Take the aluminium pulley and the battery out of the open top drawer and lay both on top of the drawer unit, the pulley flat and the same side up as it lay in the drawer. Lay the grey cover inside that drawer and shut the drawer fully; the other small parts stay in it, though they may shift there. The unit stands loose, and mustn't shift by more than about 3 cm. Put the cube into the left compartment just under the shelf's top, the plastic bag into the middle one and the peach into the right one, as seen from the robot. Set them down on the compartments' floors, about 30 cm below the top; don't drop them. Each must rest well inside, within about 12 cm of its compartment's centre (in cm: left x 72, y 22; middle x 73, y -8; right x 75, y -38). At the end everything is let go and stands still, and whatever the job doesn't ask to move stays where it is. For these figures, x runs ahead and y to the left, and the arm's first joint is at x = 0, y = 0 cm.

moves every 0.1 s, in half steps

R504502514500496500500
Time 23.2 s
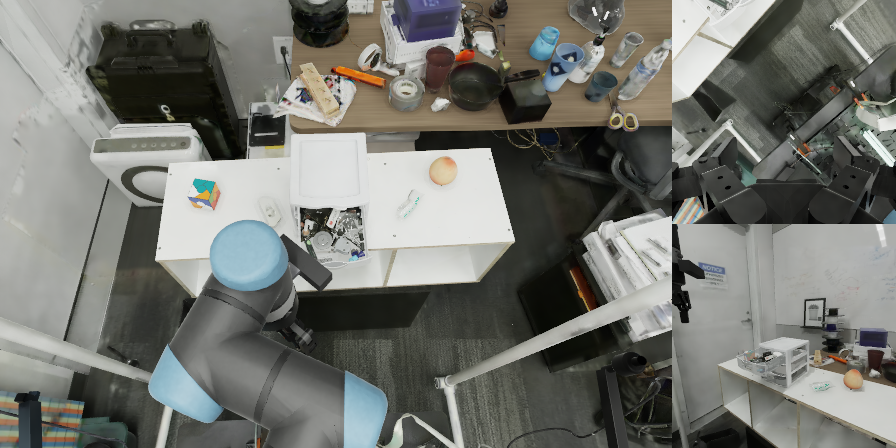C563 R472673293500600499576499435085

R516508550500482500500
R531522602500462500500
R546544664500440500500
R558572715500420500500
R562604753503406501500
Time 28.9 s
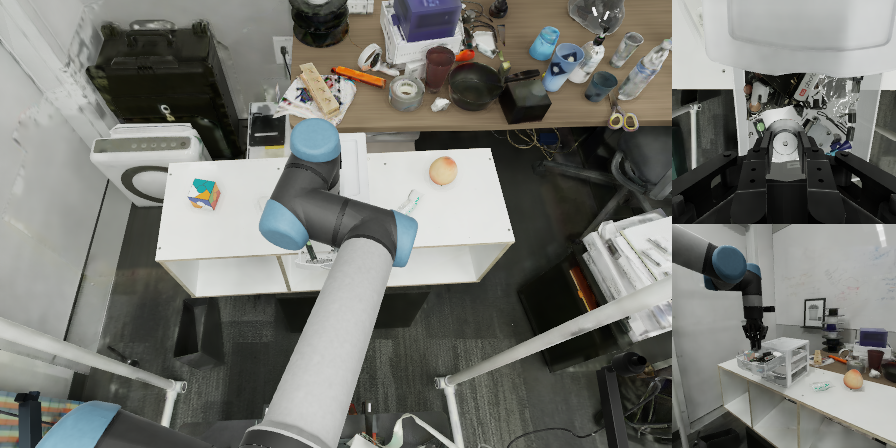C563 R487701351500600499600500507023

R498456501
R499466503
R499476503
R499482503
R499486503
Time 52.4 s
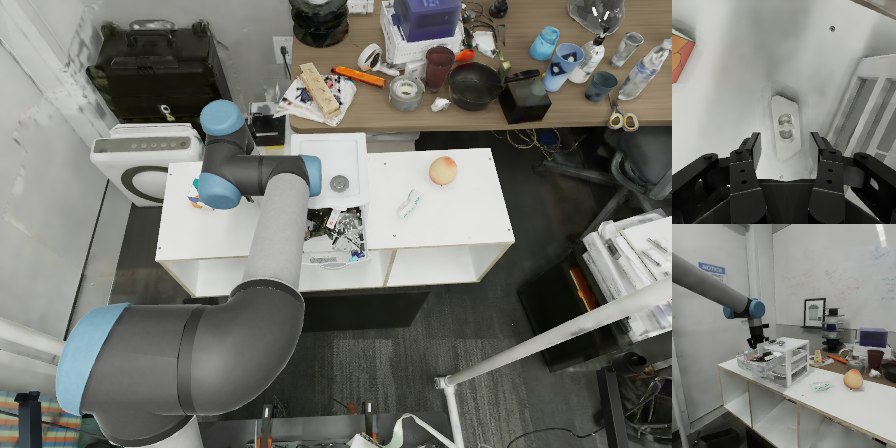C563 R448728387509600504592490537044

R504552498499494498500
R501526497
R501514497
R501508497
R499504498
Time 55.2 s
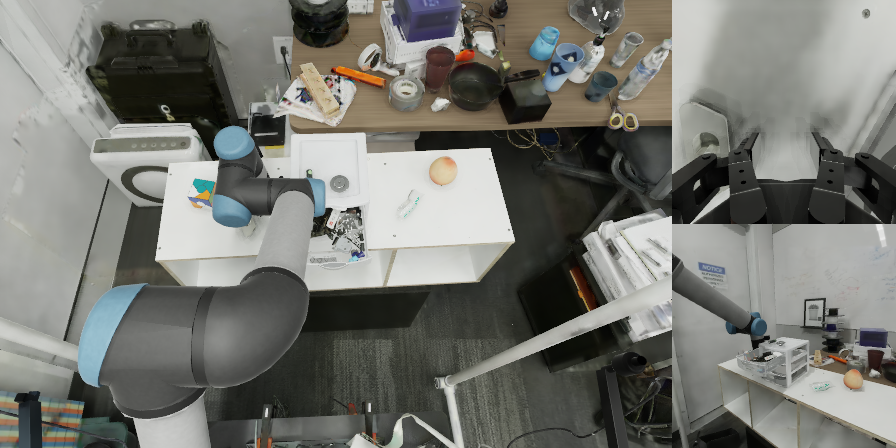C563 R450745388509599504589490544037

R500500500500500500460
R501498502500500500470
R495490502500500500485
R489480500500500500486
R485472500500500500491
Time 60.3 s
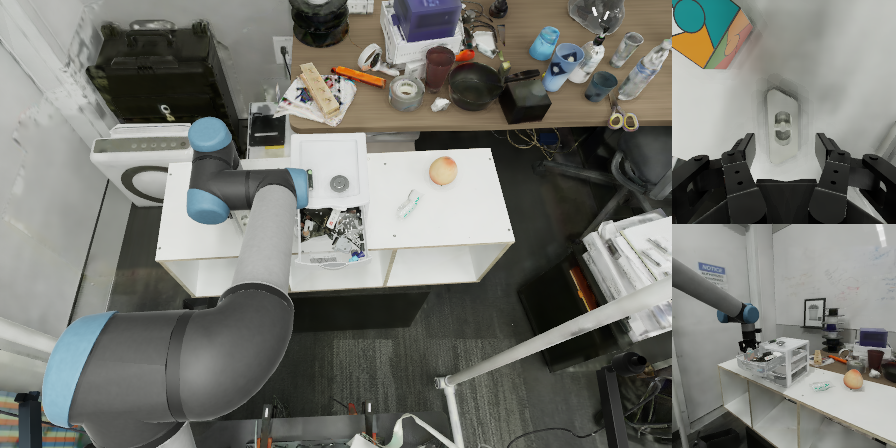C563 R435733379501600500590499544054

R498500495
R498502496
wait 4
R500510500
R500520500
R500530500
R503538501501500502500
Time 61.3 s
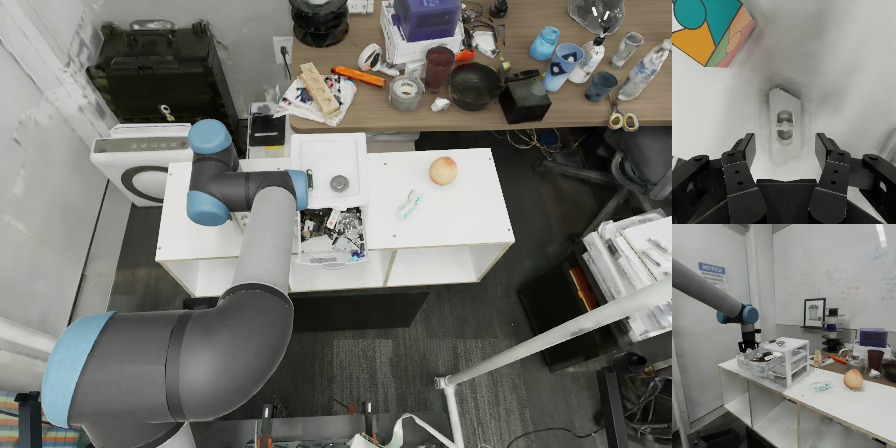C563 R435734379501600500590499544054

R503544501
R503548501
R503540501
R503538501
R503538501
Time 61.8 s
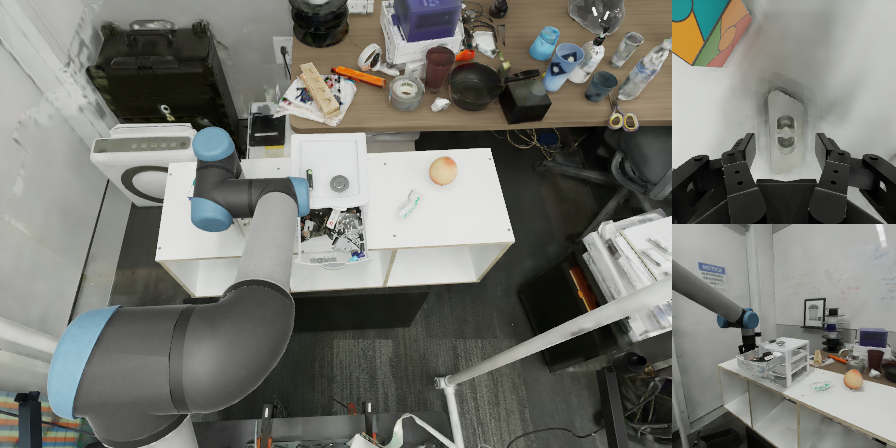C563 R435739379500600500590500544054

R503534501
R503532501
R503530501
R503526501
R503524501
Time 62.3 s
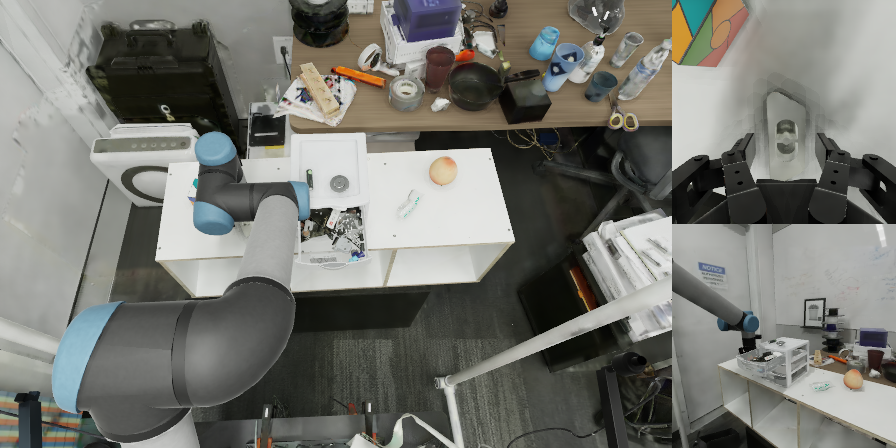C563 R435743379500600500590500544054

R503520501
R503516501
R503512501498500501460
R501510502498500501460
R501508502500500500460
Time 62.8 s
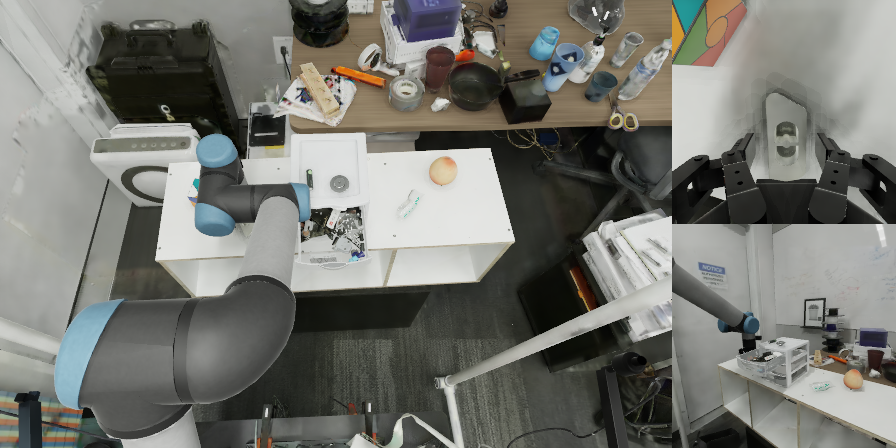C563 R435745379500600500590500544050

R501504502
R501502502500500500460
R501500502500500500468
R500490500500500500468
R502482499500500500468
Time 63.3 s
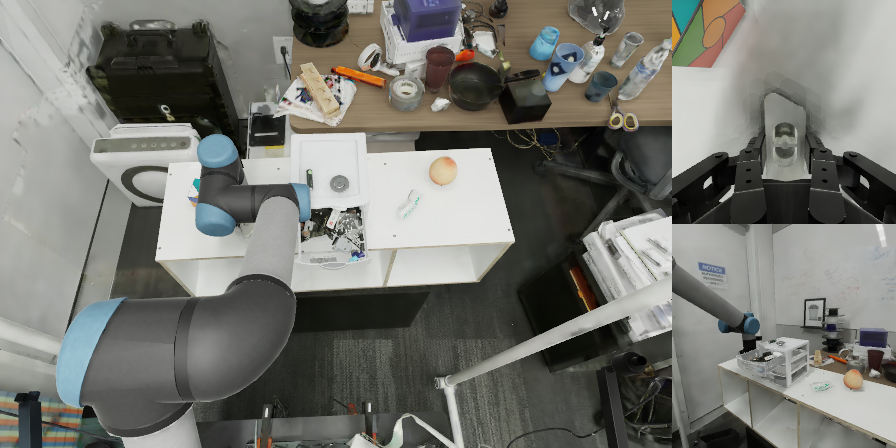C563 R435745379500600500590500544032

R502474499
R502466499
R500458500
R500454500
R498460501
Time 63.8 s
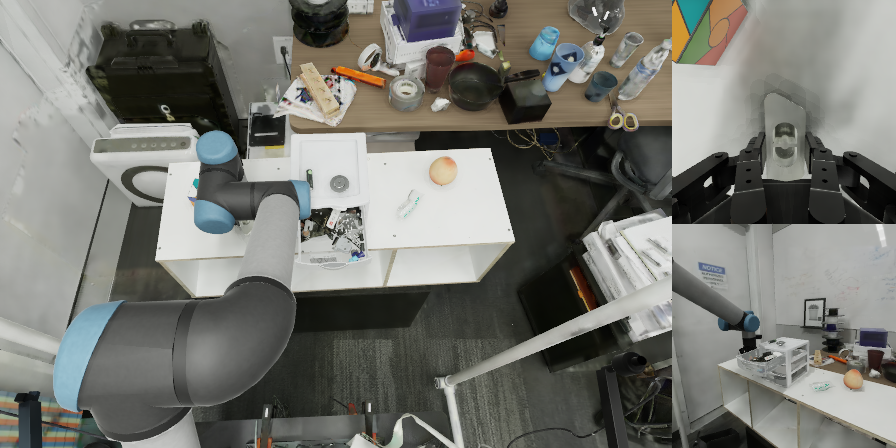C563 R435742379500600499590500544032

R499468503
R499476503
R499480503
R499484503
R499484503
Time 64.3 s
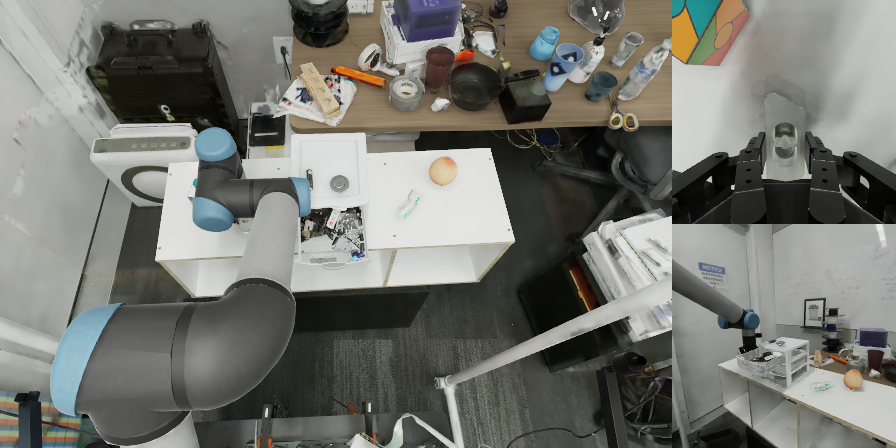C563 R435740379500600499590500544032

R499486503
R500490500
R500494500
hold
hold
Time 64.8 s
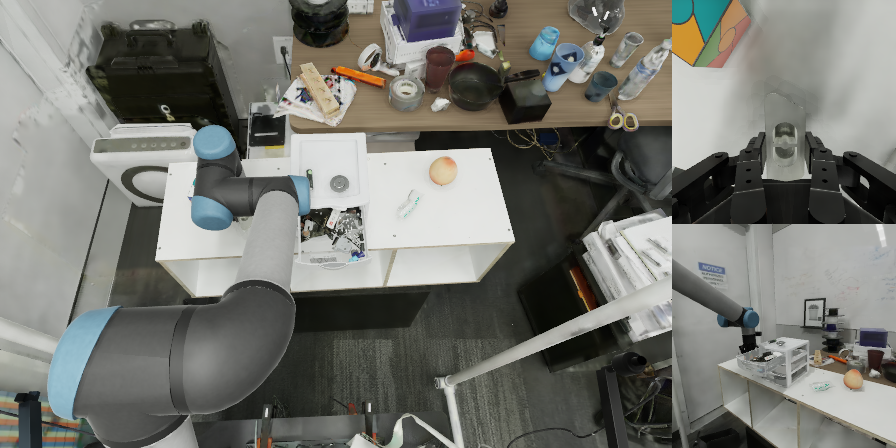C563 R435738379500600500590500544032

R499504498
R499504498
R499504498
R499504498
R499504498
R499504498
R500504500
hold
R514480492500502500490
R551422463500512500490
R599348422500526500490
R640280373500538500490
R620308386500534500490
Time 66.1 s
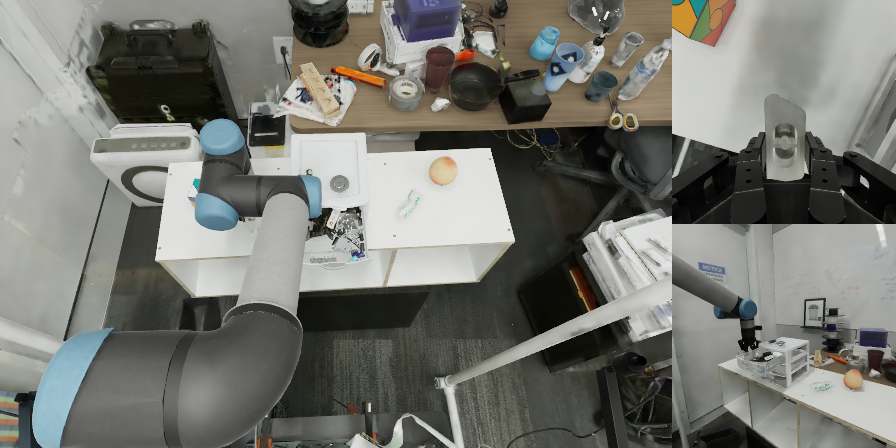C563 R444724372500600500593500536032

R627294354500538500490
R589354387500528500490
R587358373502530499490
R570384387502526499490
R551414413502520499490
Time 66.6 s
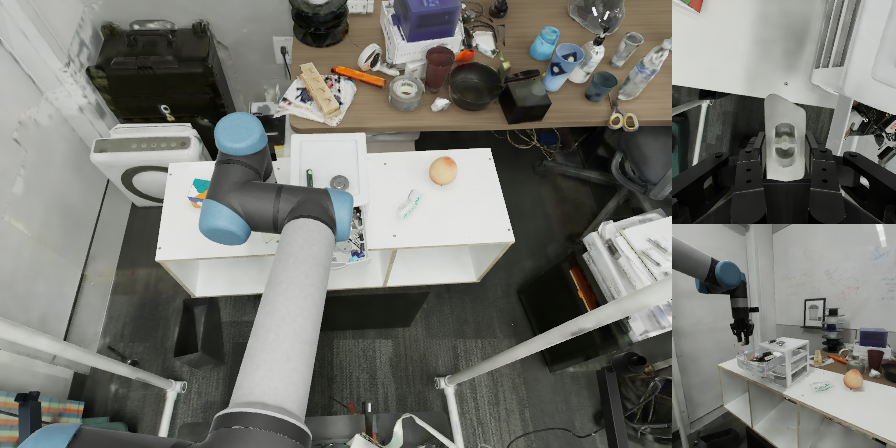C563 R459700353500600500598500521032

R533444441500512500490
R518468468500506500490
R510482482
R505490491
R505494496
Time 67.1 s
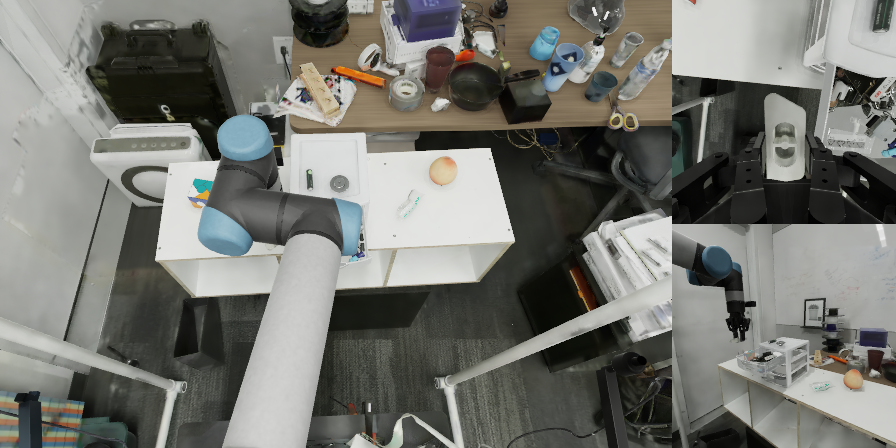C563 R462695348500600500599500517032

R504496498
hold
hold
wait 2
R547514512500508500490
R639536525500520500490
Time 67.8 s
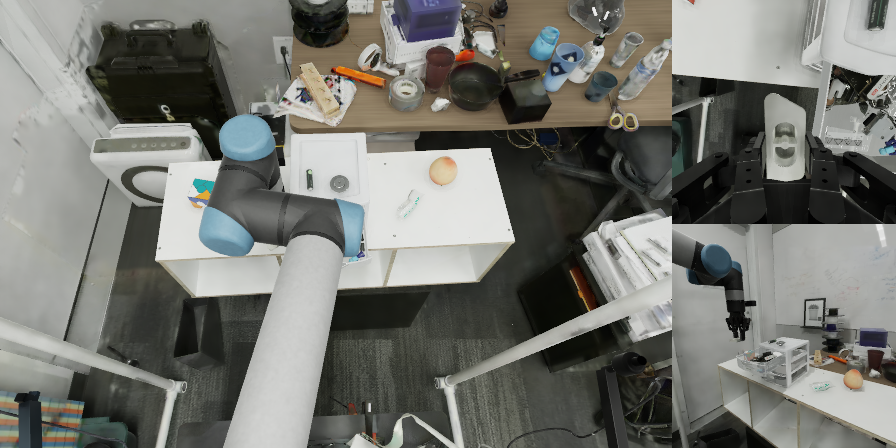C563 R464695348500600500599500516032

R686550528500526500490
R667546523500522500490
R620536513498516501490
R571522505498508501490
R534514502
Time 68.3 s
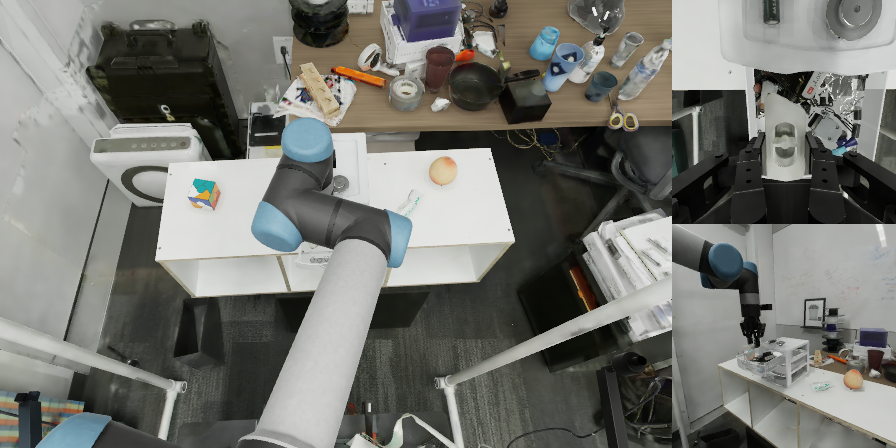C563 R484700351500600500600500506032

R516510501
R508506503
R503504503
hold
hold
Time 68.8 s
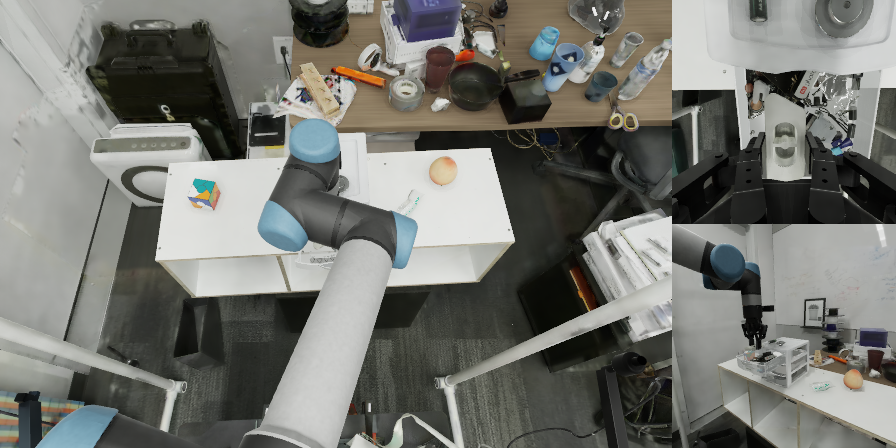C563 R486701351500600499600500506032

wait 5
R497510499
R497520499
R497532499
R499540498
R499546498
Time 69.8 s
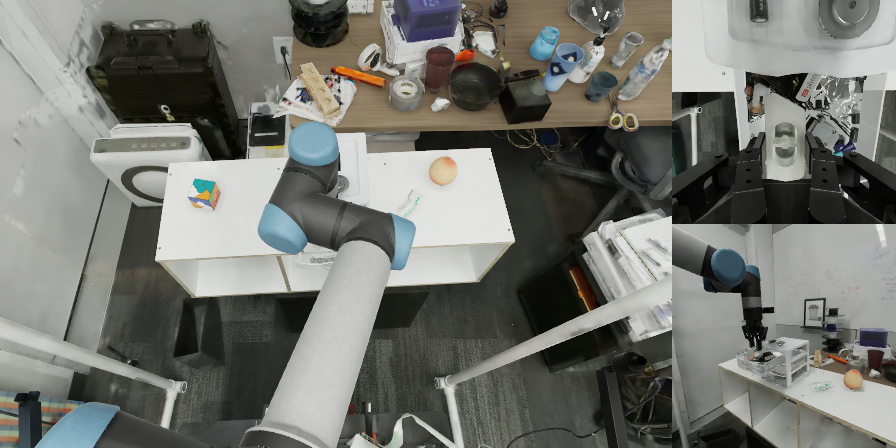C563 R486704351500600500600500506032

R498548496
R498550496
R498550496
R498546496
R500542496
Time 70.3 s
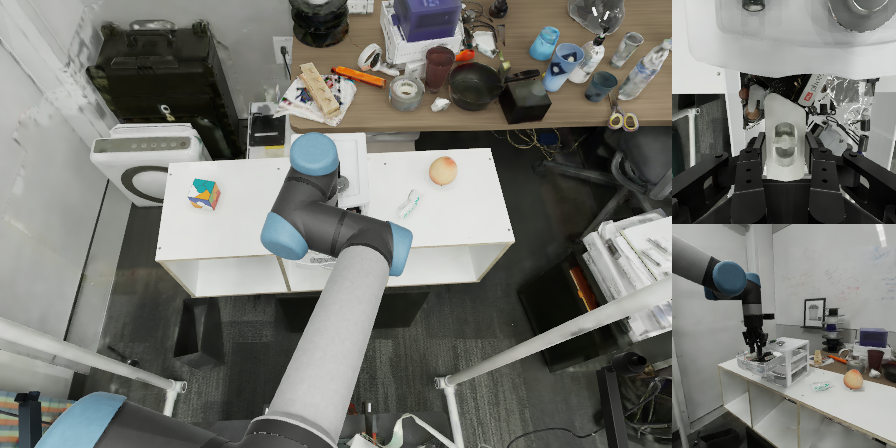C563 R486710351500600500600500506032

R500534496
R500526496
R500520496
R501514497
R500510496500500500514
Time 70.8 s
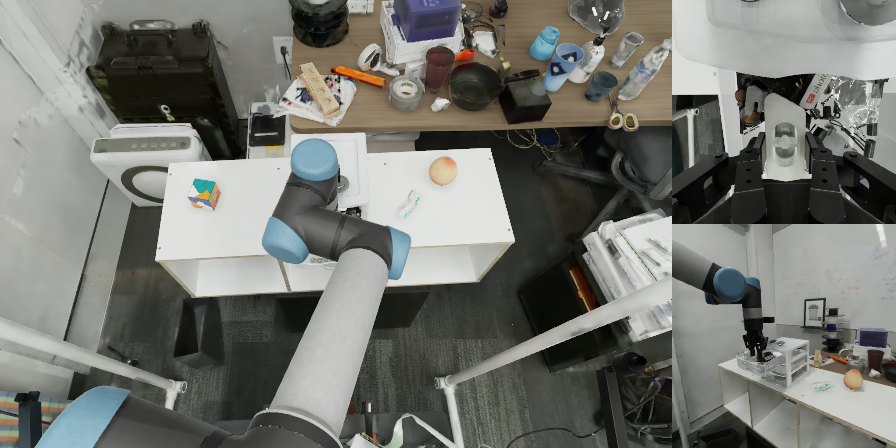C563 R486713351500600500600500506032

R500508496500500500510
R500506496500500500510
R500504496500500500510
R501492497500500500510
R502480499
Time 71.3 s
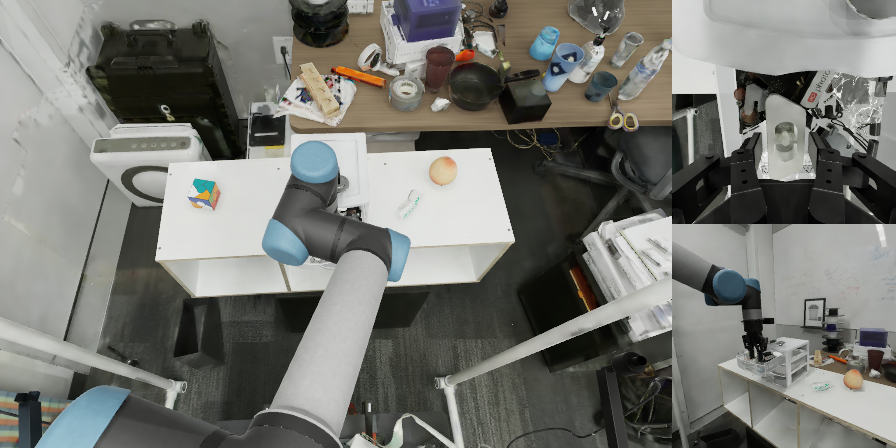C563 R486714351500600500600500506042

R500470500
R501460502
R501456502
R501452502
R501450502
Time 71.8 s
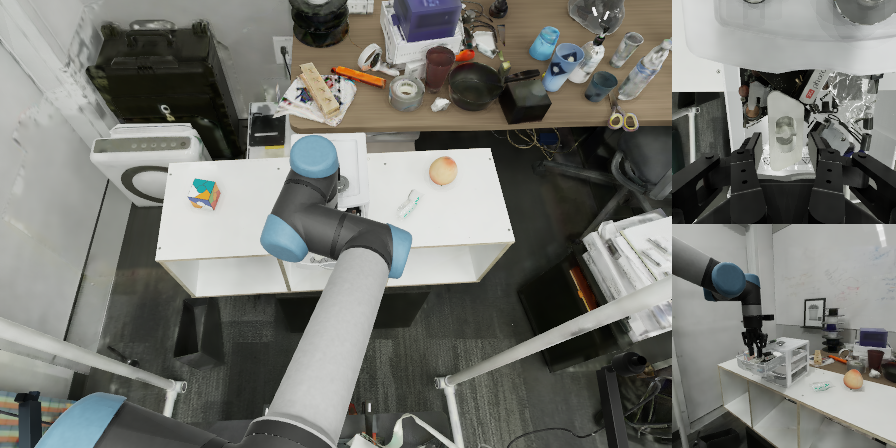C563 R486710350500600500600500506042

R501450502
R502460504
R502470504
R502478504
R501484502
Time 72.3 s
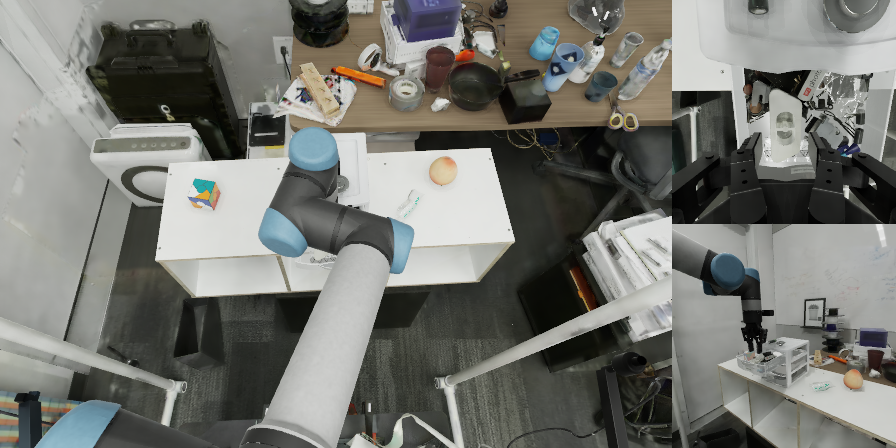C563 R486705351500600500600500506042

R501488502
R501490502
R501494502
hold
hold
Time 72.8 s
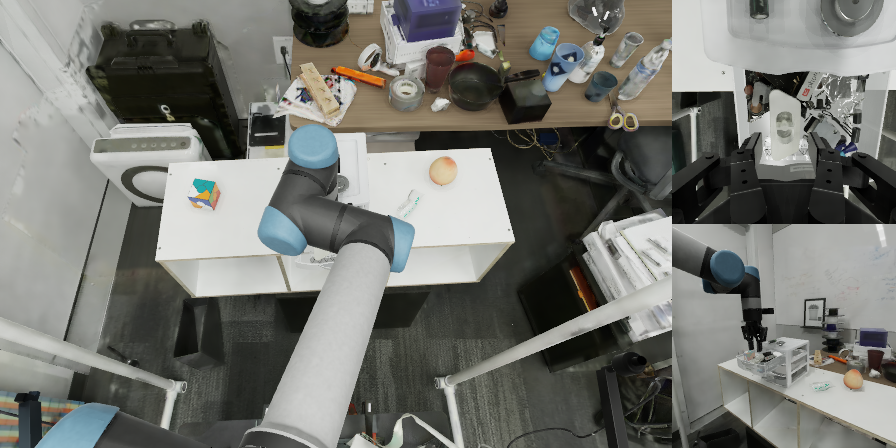C563 R486704351500600500600500506042

hold
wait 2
R504502489504500500505
R508504479512500501505
R510504469518500501511
R513504461522500501511
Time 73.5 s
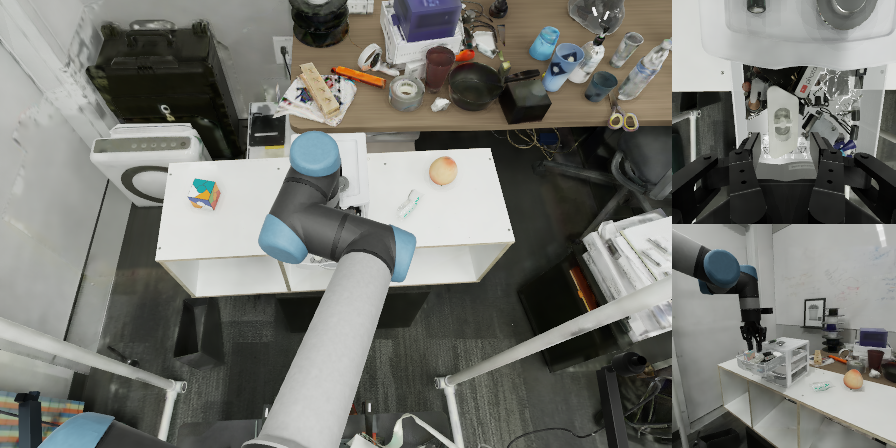C563 R487704349500600504600500506046

R514504458525500502514
R515504456525500502512
R515506456525500502514
R515506456527500501512
R517506455527500501515
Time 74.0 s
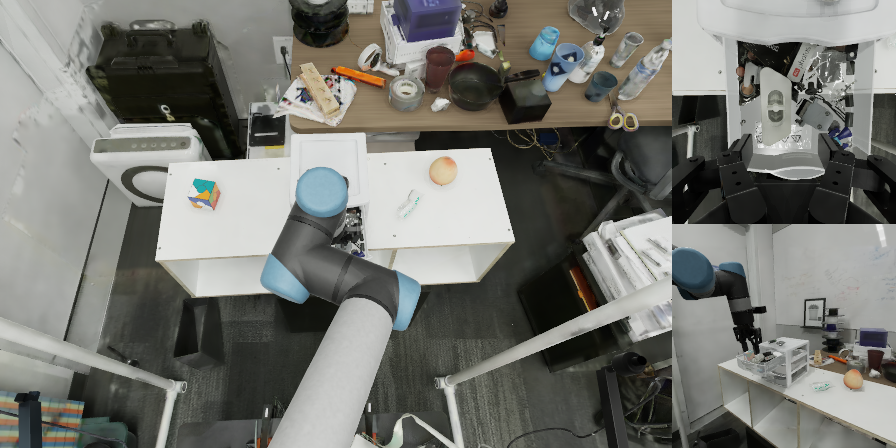C563 R489704343499598517600500506060

R516506453527498501512
R516506453527498501515
R514506454527498501512
R515508456528500503515
R513512457529500502512
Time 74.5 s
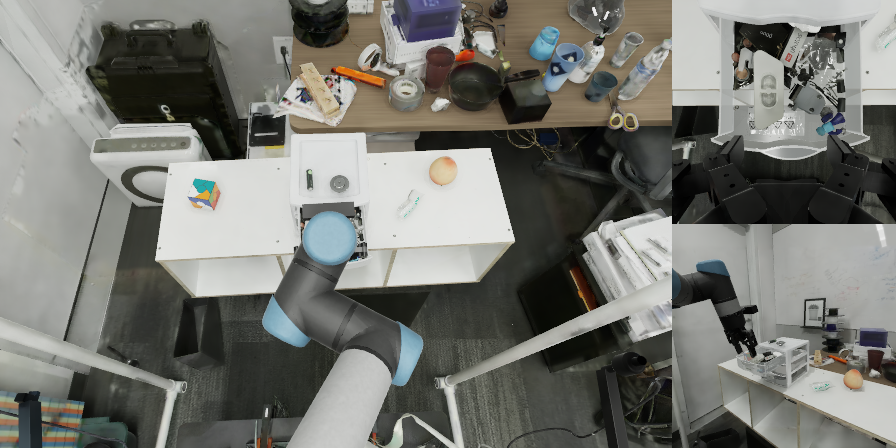C563 R492705336498595531600500506075

R512520459528500503511
R510528465525500502508
R506536471522500501505
R505542478520500500500
R501546484518500501500
